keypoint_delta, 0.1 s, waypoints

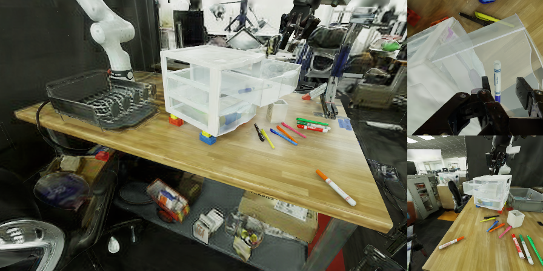R 272 98 696, -24 97 -6, 37 3 -93, 33. Camera 445, 1 54 84, 100 -1 0

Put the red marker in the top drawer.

R565504509501501502499499492
